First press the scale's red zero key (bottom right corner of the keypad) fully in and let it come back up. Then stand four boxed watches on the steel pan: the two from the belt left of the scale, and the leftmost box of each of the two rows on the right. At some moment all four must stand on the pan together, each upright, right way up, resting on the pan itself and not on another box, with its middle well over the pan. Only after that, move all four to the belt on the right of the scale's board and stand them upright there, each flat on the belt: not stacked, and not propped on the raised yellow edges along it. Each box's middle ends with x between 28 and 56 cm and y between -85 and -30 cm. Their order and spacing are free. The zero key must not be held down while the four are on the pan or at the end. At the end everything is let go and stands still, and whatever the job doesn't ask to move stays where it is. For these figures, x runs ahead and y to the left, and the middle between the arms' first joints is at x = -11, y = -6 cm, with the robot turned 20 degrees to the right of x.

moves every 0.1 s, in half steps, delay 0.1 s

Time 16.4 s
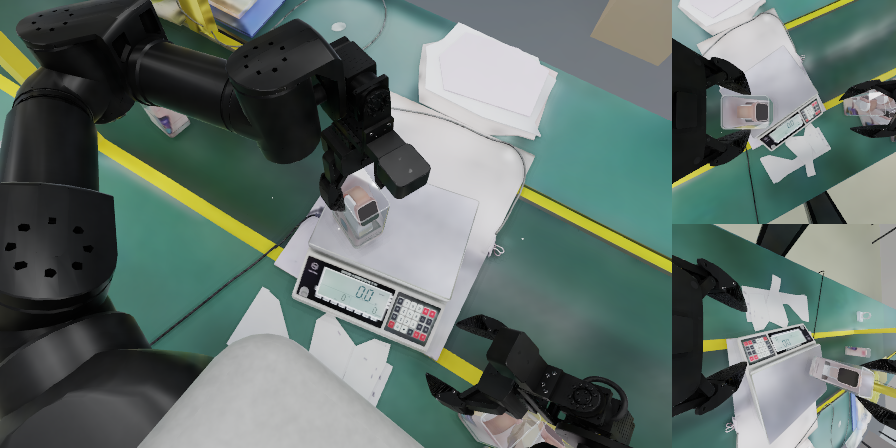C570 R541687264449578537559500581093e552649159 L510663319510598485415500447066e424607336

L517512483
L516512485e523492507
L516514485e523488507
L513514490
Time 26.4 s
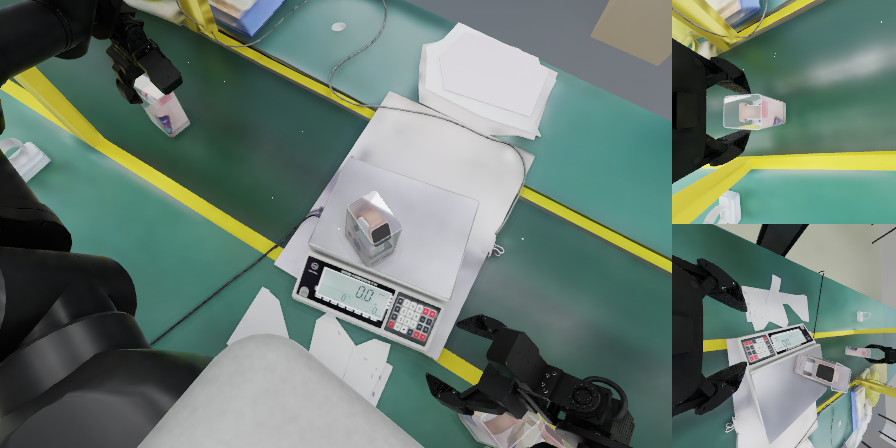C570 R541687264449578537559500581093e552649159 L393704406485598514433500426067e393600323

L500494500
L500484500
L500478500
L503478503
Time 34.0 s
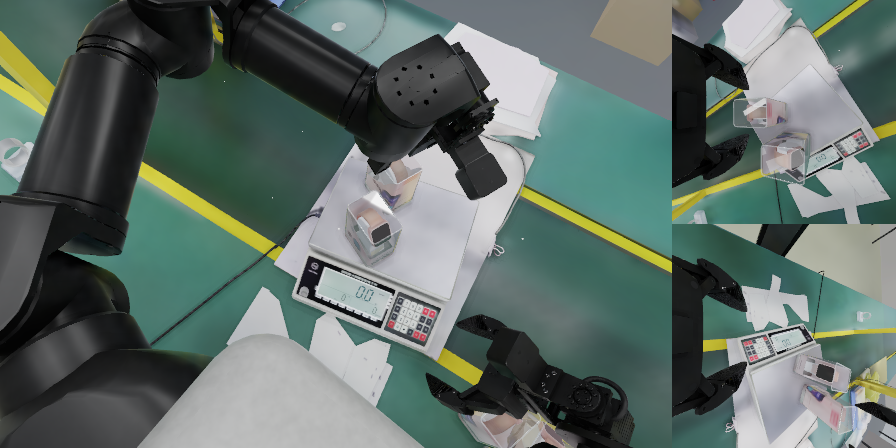C570 R541687264449578537559500581093e552649159 L527666341489598518415499448084e456588338

L500478500e498466499
L502484504
L502494501
hold
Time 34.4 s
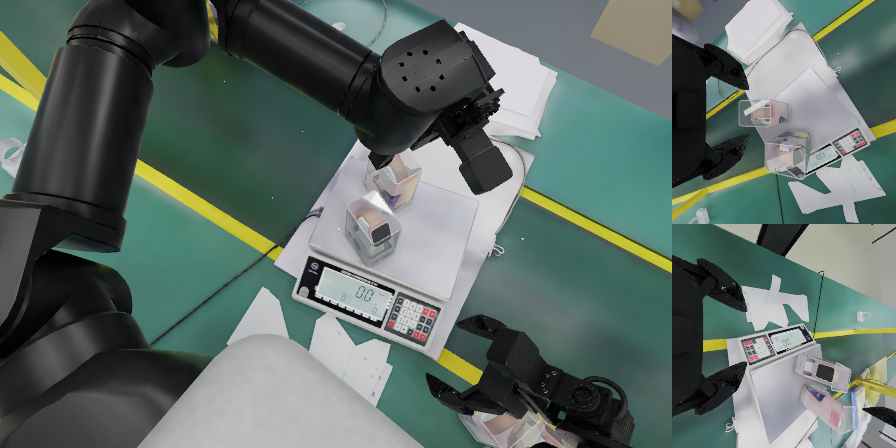C570 R541687264449578537559500581093e552649159 L527663341489598517415500448084e456584337

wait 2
L492498512e486500504
L472494542e458500509
L442488580501500498500e420498513
L413486607e390500511
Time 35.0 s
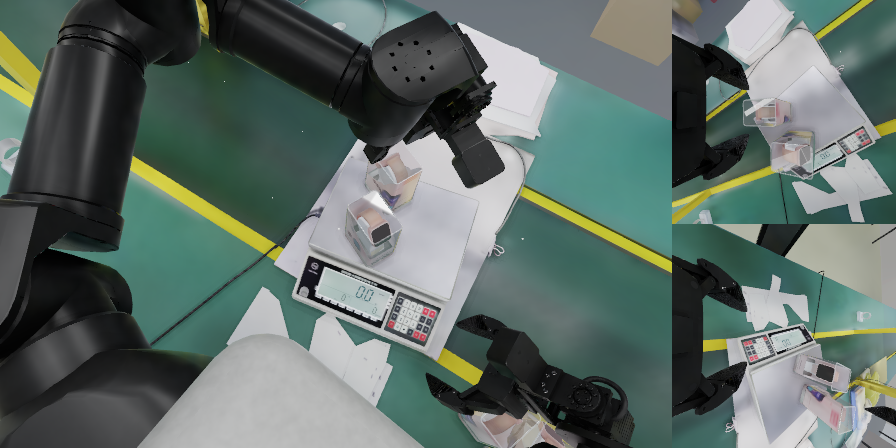C570 R541687264449578537559500581093e552649159 L523662346489598518414499449084e450584338

L389486613e375504504
L376492607e373510494
L377496587e384514485
L394502562e407516483
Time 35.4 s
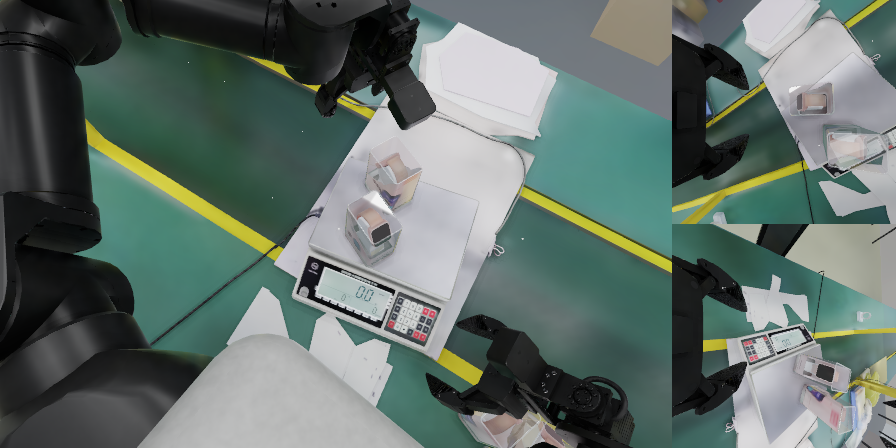C570 R541687264449578537559500581093e552649159 L503660367490598518414500450084e428585339

L432502536499496502500e444512486
L470502514e478504495
L493500505
hold
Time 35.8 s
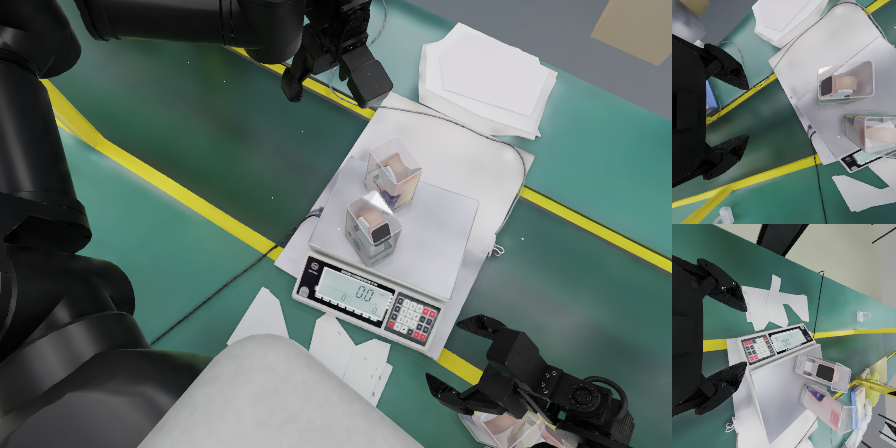C570 R541687264449578537559500581093e552649159 L491660373488598517414499448084e418587336

hold
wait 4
R509502492502502501500e498500490
R533508471500510503500e493496465
R568518440498522506500e488488431
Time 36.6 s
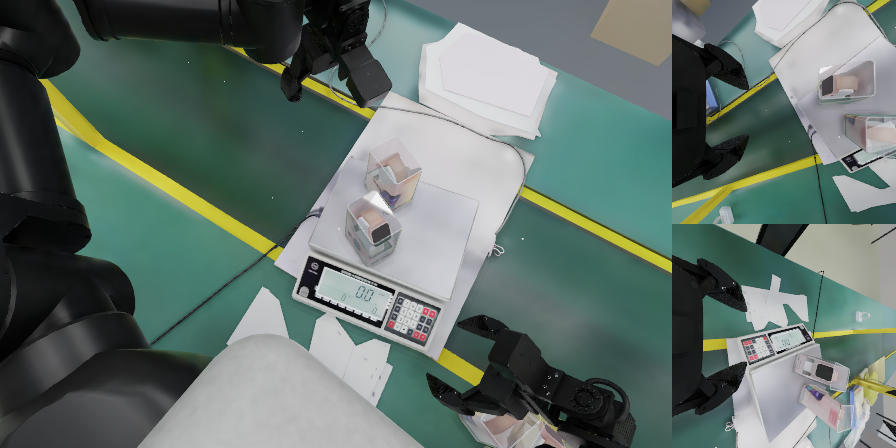C570 R542687263449577538560500580093e552649157 L491660373488598517415499448084e417587336

R594520412498528506500e483478409
R608516395500532503500e481466396
R609506388500532500500e481456399
R598498395498526496500e485454413
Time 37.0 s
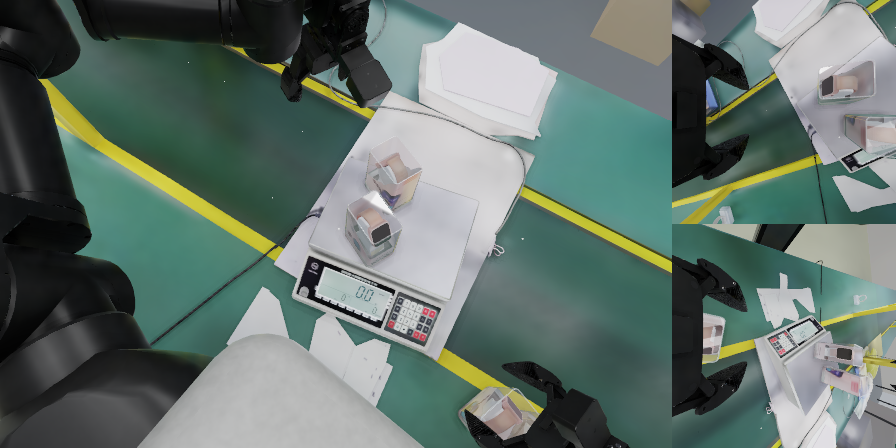C570 R560689246454575548574502568093e549644141 L491660373488598518415499448084e417587336

R577490416498520496500e489458436
R547492448498512496500e494470461
R521498476e497486482
R504500493
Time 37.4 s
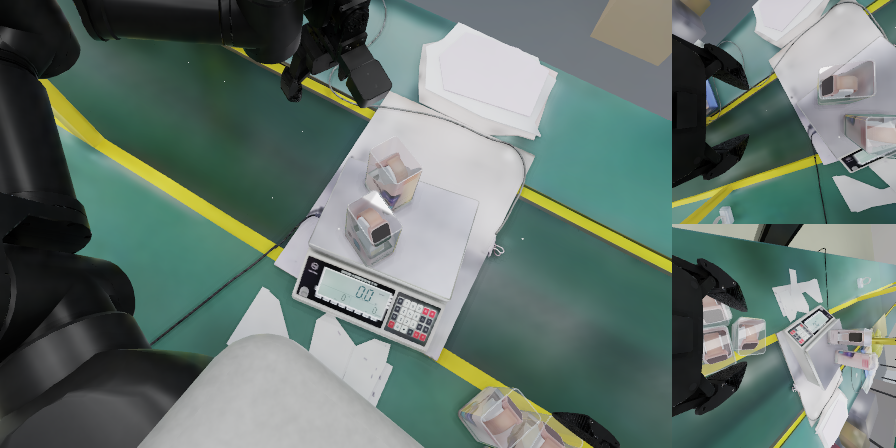C570 R573688233463577552581500558093e547637130 L491660373488598517415499448084e417587336

hold
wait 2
R485506514509500489500
R472514529517500477500
R466524524514498483500
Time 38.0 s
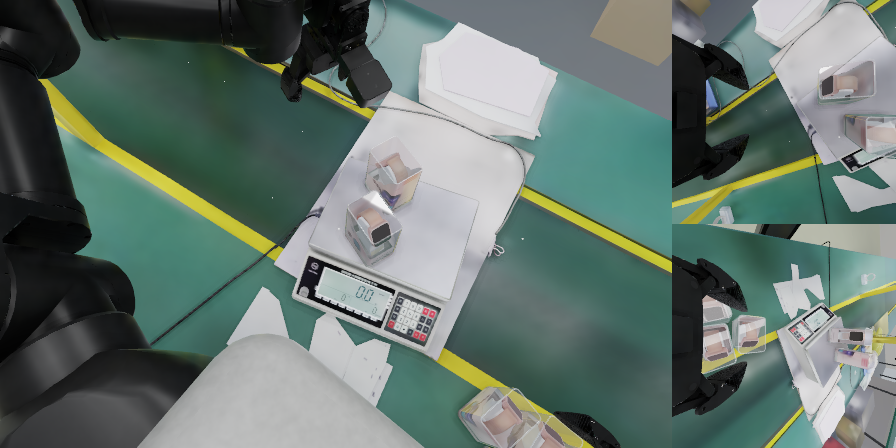C570 R573688234468577556581492558093e545637128 L491660373488598517415499448084e417587336

R474528515509498489500
R489532506505500494500
R492532501
R506522502
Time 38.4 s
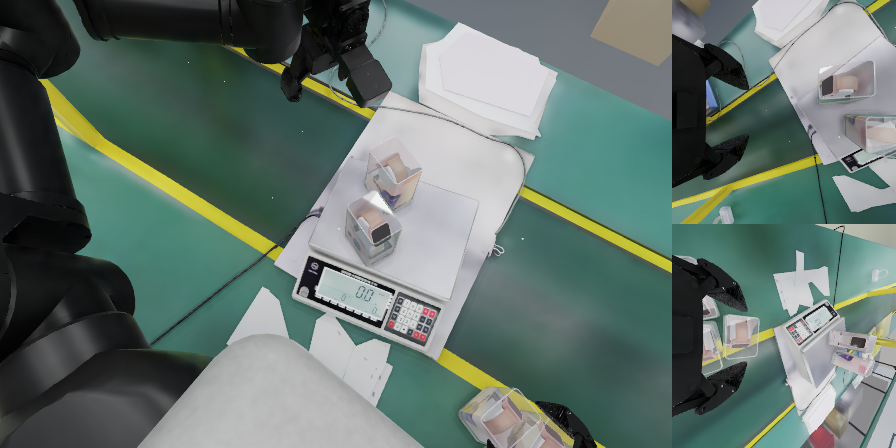C570 R569693237473575560580482558093e540639126 L491660373488598517415499448084e417587336

R515508510
R512506510499500502500
R505514507496500505500
R500518503496500505500
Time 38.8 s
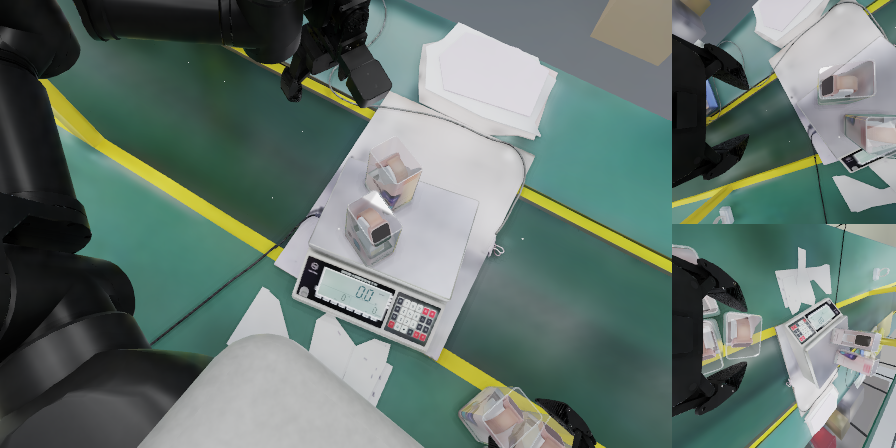C570 R570696238472575560580484558093e541640128 L491660373488598517415499448084e417587336

R502518501496500505500
R498514499492500509500
R498508499491502513500
R497502500491502513500
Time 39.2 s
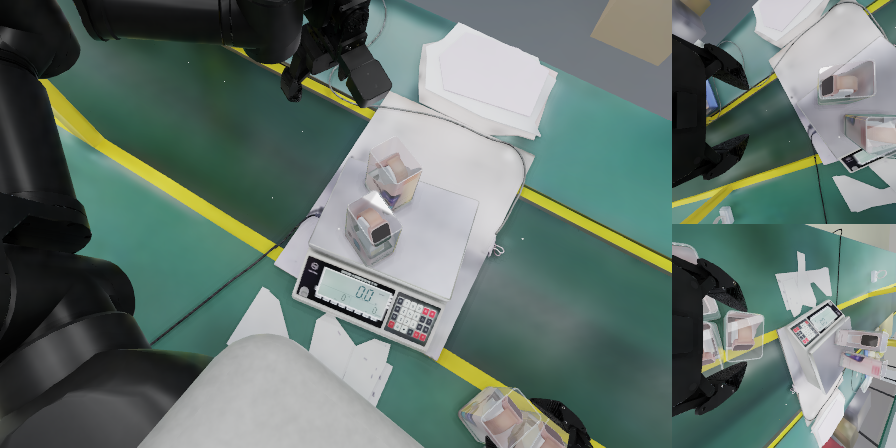C570 R570699238469576557580490559093e542641130 L491660373488598517415499448084e417587336

R496502499491500513500
R497500500495500509485
R502500501497500503485
R499500502499500502487
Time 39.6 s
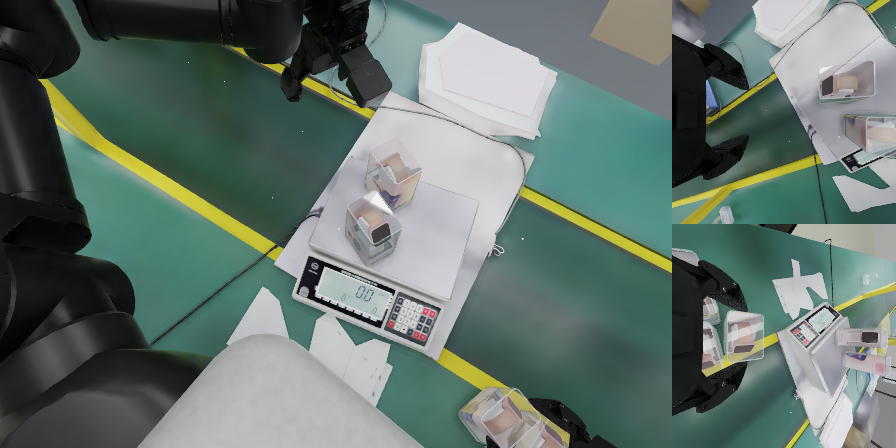C570 R570699237463576553581500558091e545642133 L491660373488598517415499448084e417587336

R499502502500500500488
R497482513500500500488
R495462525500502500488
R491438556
